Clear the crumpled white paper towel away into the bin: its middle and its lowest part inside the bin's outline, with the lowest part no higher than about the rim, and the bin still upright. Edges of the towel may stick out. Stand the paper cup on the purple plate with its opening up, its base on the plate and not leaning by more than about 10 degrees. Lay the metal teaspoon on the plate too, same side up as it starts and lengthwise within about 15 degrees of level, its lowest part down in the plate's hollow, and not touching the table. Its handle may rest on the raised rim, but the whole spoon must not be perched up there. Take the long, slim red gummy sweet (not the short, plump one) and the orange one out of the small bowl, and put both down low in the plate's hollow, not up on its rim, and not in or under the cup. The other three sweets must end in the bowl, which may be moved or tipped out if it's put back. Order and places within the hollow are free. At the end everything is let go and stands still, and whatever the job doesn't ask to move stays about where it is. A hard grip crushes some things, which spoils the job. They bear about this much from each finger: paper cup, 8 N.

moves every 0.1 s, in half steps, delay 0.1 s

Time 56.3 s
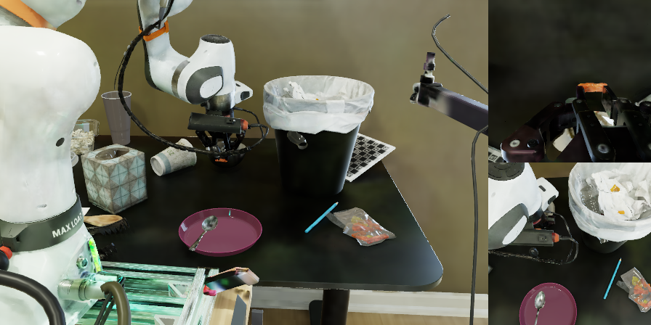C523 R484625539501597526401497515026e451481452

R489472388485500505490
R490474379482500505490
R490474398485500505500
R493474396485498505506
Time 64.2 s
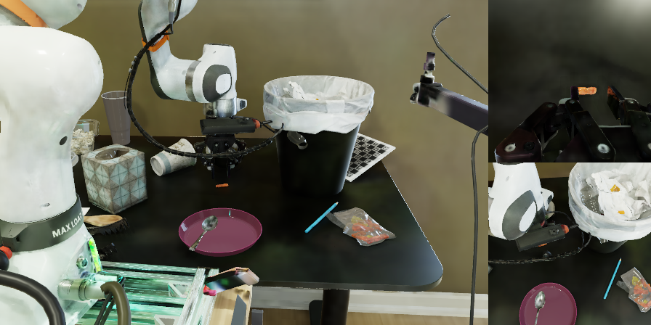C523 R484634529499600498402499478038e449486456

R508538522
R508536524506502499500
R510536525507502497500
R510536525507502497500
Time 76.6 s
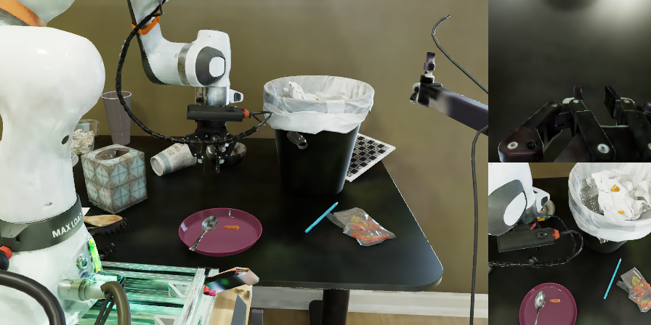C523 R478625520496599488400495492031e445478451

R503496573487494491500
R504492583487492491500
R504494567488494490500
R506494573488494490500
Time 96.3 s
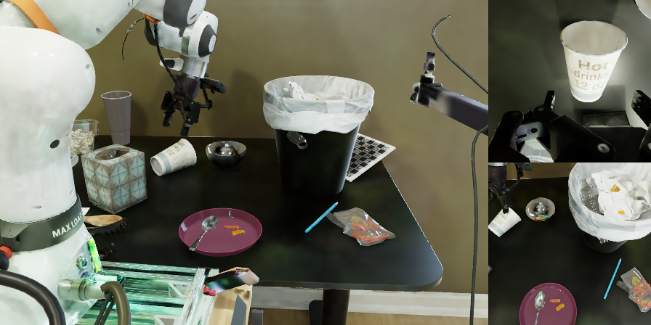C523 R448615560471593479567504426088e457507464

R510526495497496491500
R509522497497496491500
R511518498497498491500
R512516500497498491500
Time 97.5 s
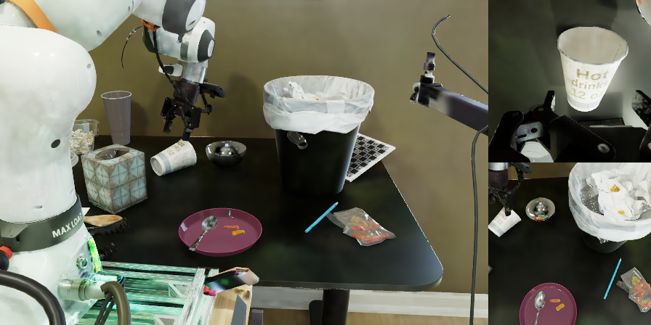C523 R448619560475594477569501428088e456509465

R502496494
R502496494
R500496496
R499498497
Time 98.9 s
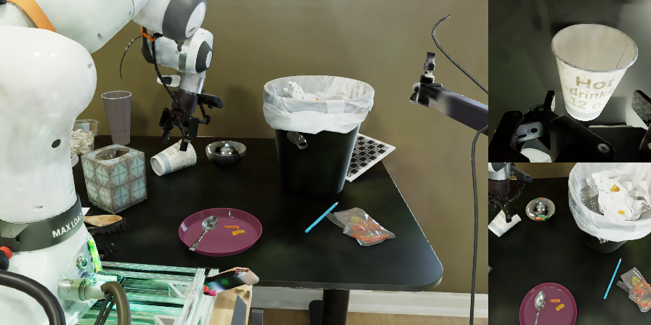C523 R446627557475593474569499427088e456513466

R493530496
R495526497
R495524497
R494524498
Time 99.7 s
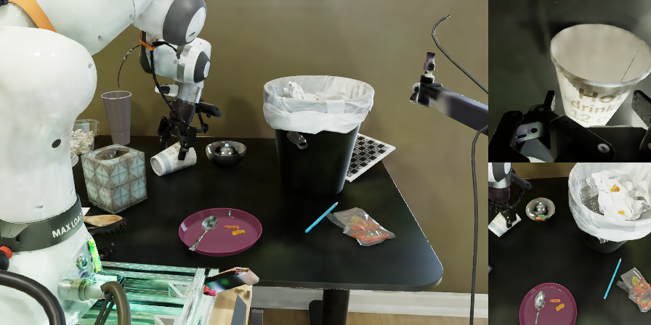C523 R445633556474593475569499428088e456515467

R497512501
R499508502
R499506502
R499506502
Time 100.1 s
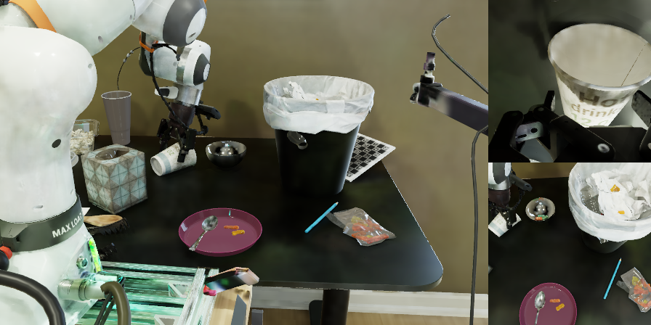C523 R445634556474593475569499428088e456515467

R498504499
hold
R500496496
R502494497
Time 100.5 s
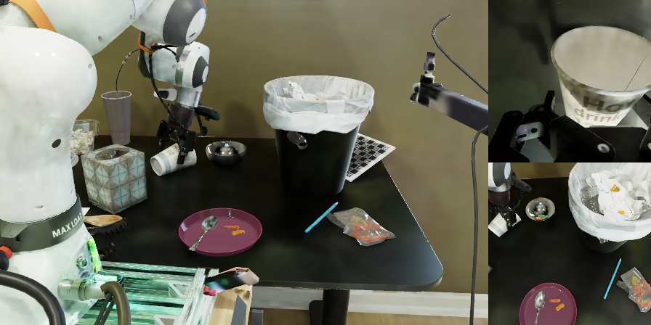C523 R444635556475594476569500427088e456515467

R504492498
R504492498
R502492497
R500496496
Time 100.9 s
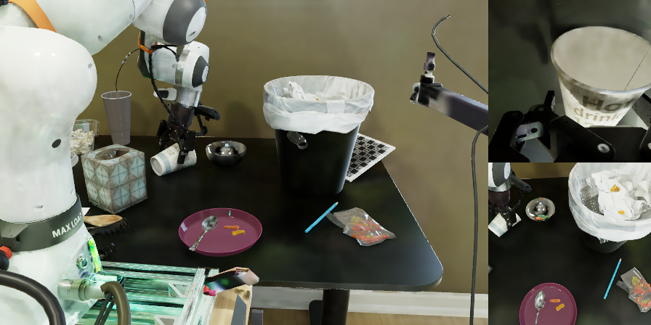C523 R444635556475594477569500427088e456515466

R499498497
hold
hold
hold
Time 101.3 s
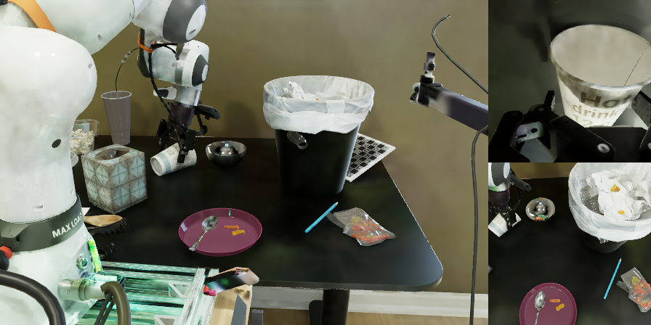C523 R445634556475594476569500428088e456514466

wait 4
R497500501500500500490
R497500501500500500490
R497500501500500500492
hold
hold
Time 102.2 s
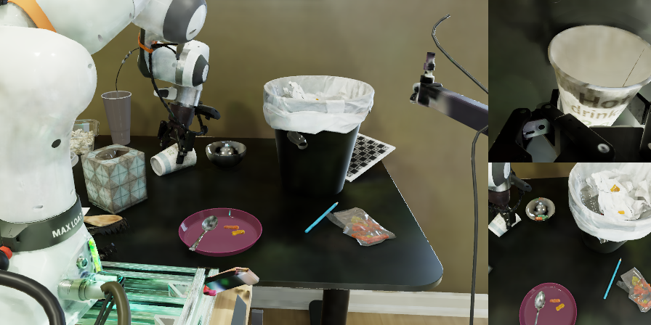C523 R445634556475594477569500427078e456514466

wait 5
R504500505
R509500508
R512498510
R516500515
R520502517
R517504514
R516510513
R512518510
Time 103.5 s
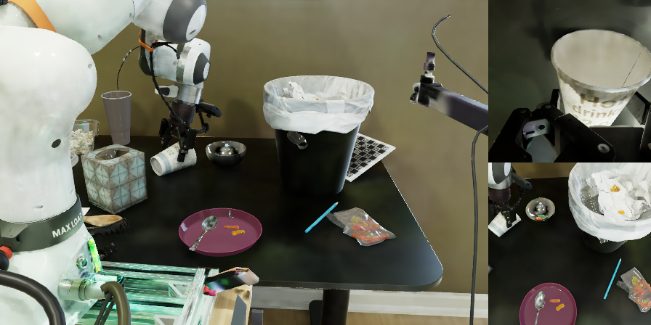C523 R446633557476594477568500427078e456514466

R512524510
R512526510
R512528510
R512526510
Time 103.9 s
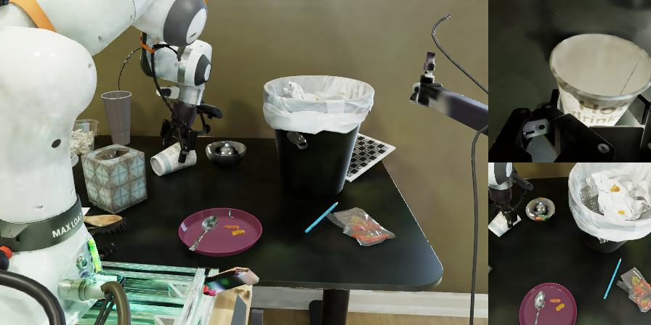C523 R446635558475594478568500426078e456515467

R512522510
R511518509
R509514508
R509514508
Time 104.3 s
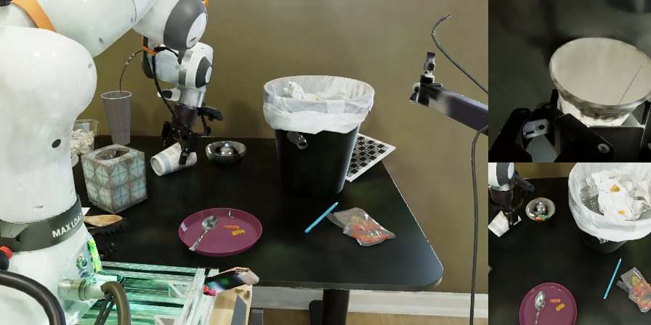C523 R447636558475594477567500426078e456517467

R509514508
R509514508
R509514508
R509510508
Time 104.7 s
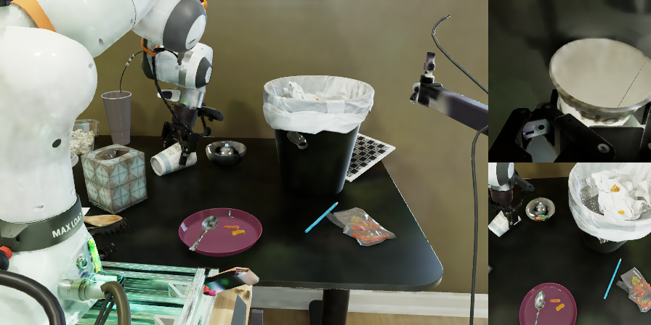C523 R447637558475594476568500426079e456518467

R509506508
R507506507
R507506507
R507504504
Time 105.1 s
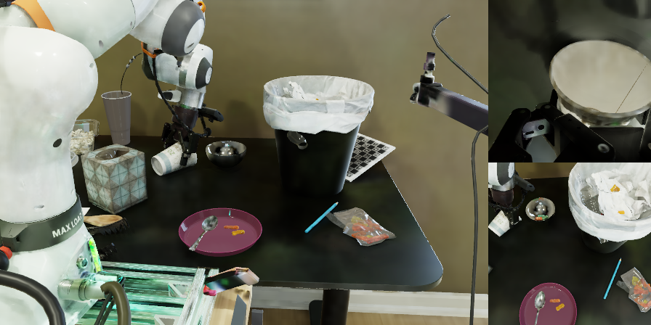C523 R447637558475594475569499427079e455520468

R505504503
R505504503
R505504503
R505474503
R504446500
R508424491504502498500
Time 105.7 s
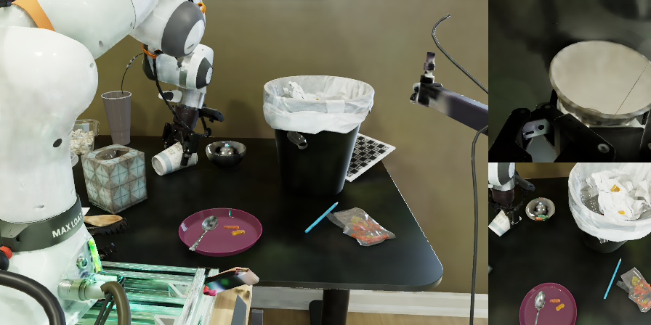C523 R448637559476594476569499428079e455520468

R510406478503502495500
R517402447507506485500
R523408417508512477500
R519430415507512478500
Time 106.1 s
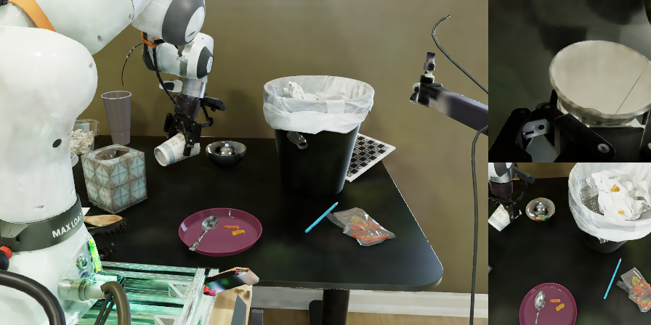C523 R450629560479596479569500428079e456513466

R522438393507516474500
R525442383510518470500
R528444380512520467500
R528442371511520464500
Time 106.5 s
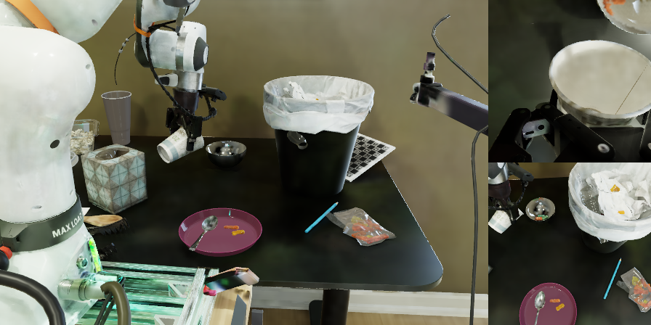C523 R454623553489598485565496424079e456497460

R529438366514520464500
R527440370513520465500
R527442370516522465500
R527444370517522463500
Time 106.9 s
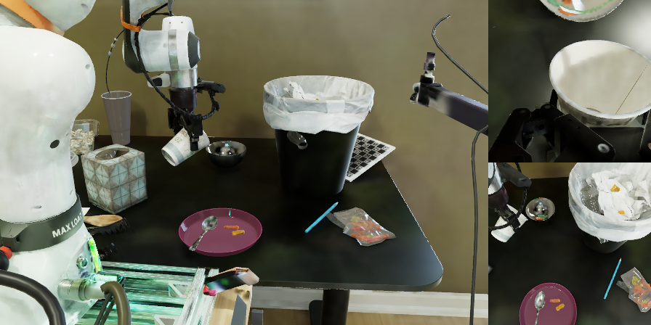C523 R460619540505599491559490420079e453482452

R520450380517520466500
R517452378516520468500
R517456378518522469500
R519458379519522470500
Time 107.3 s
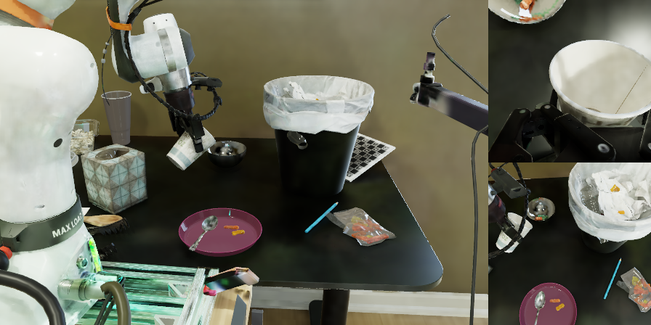C523 R466615528522597496552485416079e446472445

R518464376519522470500
R516468375521522471500
R512472382520520472500
R511476383522520474500
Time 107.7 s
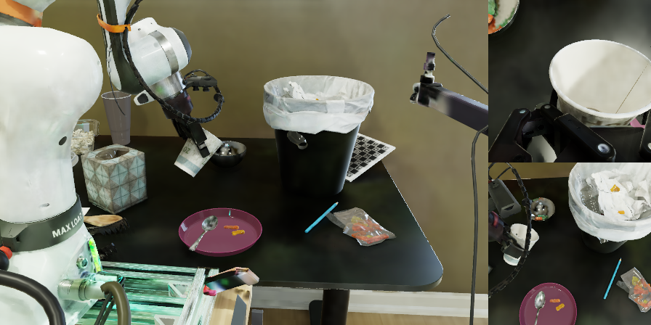C523 R473613515540592501543482411079e441466439

R511478383522520474500
R509480387522520476500
R512480382522522474500
R516480379521522471500
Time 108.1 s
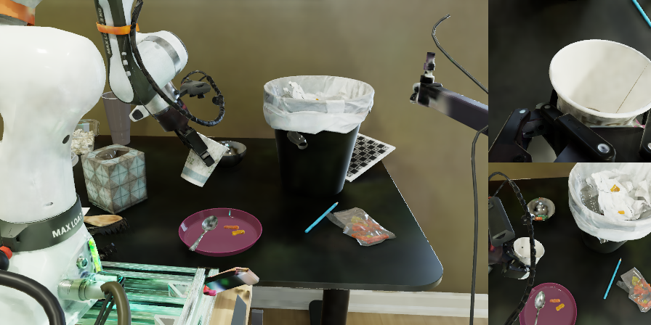C523 R478613502553584505535484408079e438463435

R514480390520520472500
R514482390521520471500
R515482388522520469500
R513484394521518471500
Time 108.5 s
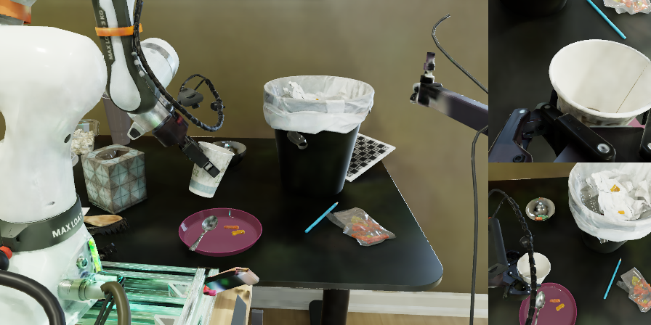C523 R484613489567574506526485404079e436461433

R513486392523518472500
R517486389524518470500
R516490394523516472500
R518496390521516471500
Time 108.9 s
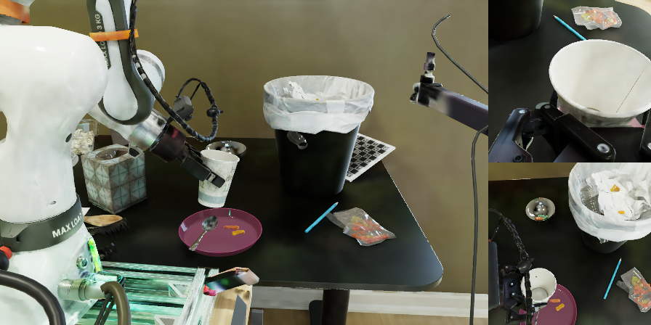C523 R488612477579561507517489402079e435461434

R519504389522518469500
R512506408518514476500
R507518423516510482500
R502526437513508487500
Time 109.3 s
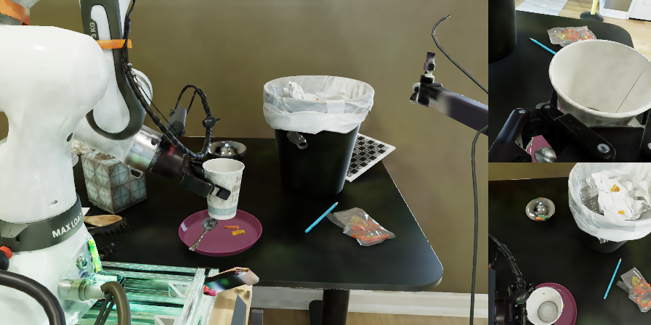C523 R493612465587548505509494401079e434464438

R499540450512506493500
R495548459509504497500
R492550471507504500500
R492540478507504500500
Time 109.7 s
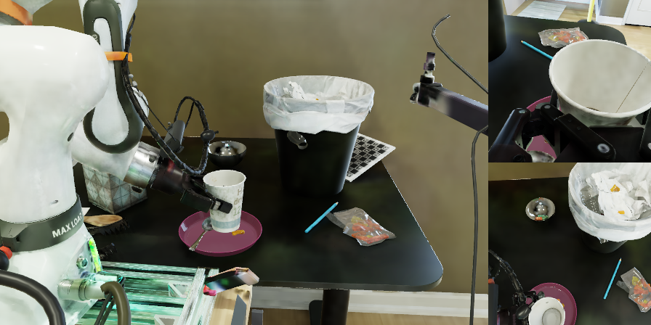C523 R494617461590544505507496400079e434470446

R490534482507502500500
R490528482506502502500
R489526481506502502500
R487520480508502503500
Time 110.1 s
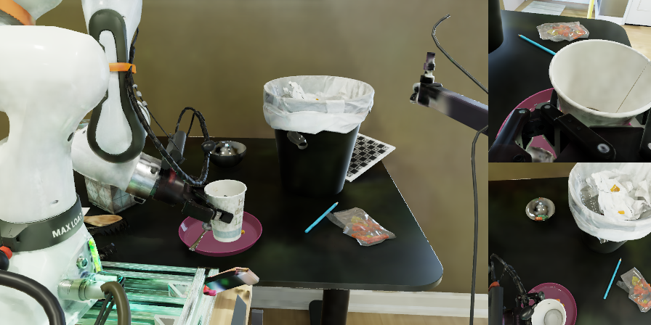C523 R495623461590544504507496400079e435475451

R487518480508502503500
R487518480508502503500
R487518480506502502500
R487514480506502502500
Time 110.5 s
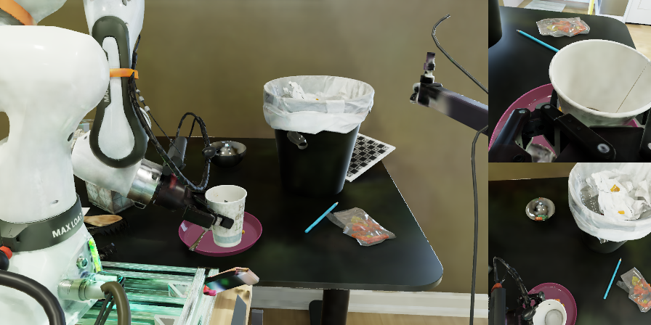C523 R495626461590544504507496400079e435478454

R486510481506502502500
R481508481507502504500
R481508481507502504500
R480506483507502504500
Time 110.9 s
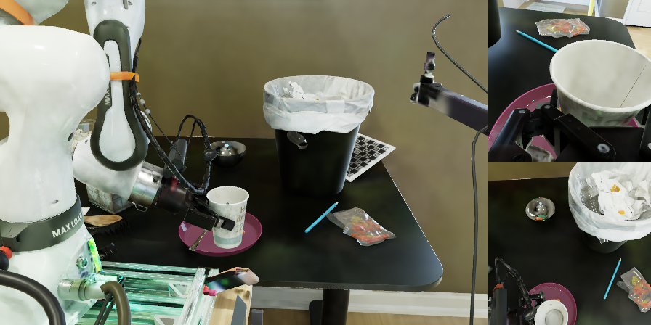C523 R496626460590542504507496400079e435479455

R480506483507502504500
R482504484507502504500
R486500484
R495496485
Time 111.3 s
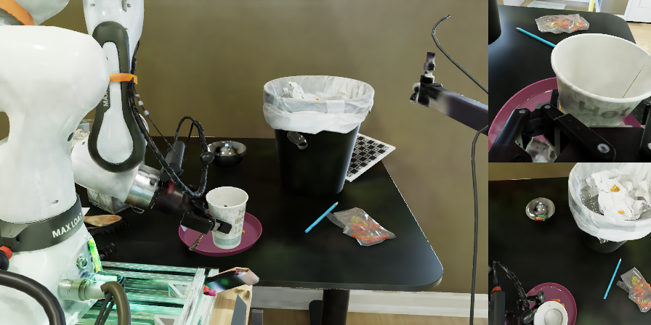C523 R493628460590544505506499400079e435480456

R499492490
R502492497
R503492499
R503490502
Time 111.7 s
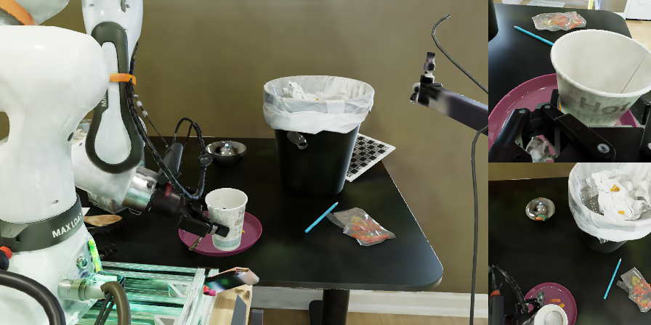C523 R493628458590544505506500400079e435480456

R503490502
R504492500
R503494499
R504496498
R504498498
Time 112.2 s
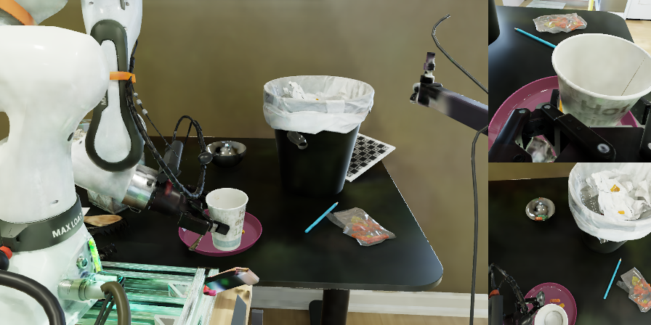C523 R493627458590544505506500400079e435479455

hold
hold
hold
hold
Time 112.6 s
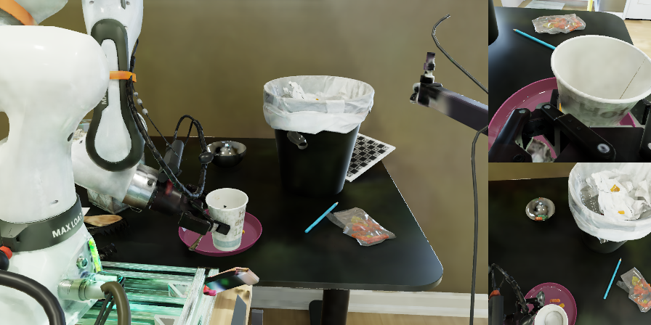C523 R493627458590544505505501400079e435479454

hold
R502494504
R504488505
R499484502
R492482495
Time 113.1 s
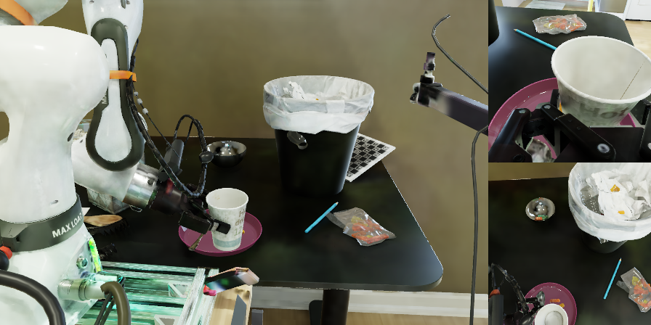C523 R493627458590544505506500400079e435478454

R486488489
R481496485
R482498491
R484506495
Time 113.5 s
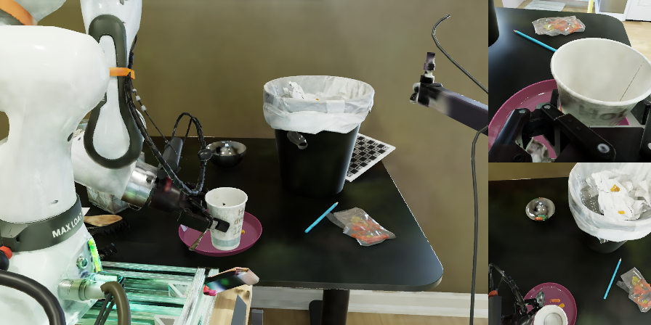C523 R492625457590544505506499400079e435477453

R489510498
R491514499
R492520497
R492520497
R492520497
R493518500
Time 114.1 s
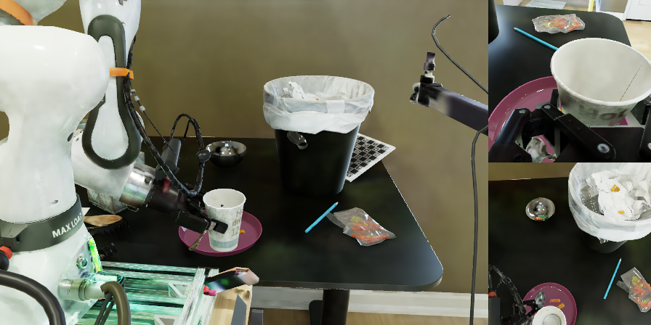C523 R492626457589545505507499400079e435477453

R494516501
R494514501
R497510501
R497506501
